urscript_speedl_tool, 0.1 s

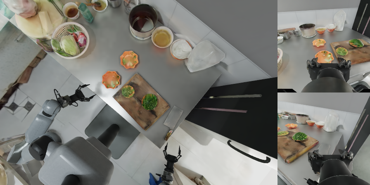R 264 1066 -341, 28 42 86, 96 -18 -22, 89. L -348 1034 74, 70 55 45, 54 0 -84, 89. Camera 1230, 0 100 5, 100 0 0

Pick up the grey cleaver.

speedl(in_tool([-0.014, -0.062, 0.113, -0.13, 0.35, 0.12]), a=5) # right
rq_move(0) # right
speedl(in_tool([0.000, 0.000, 0.000, 0.00, 0.00, 0.00]), a=5) # left
rq_move(0) # left
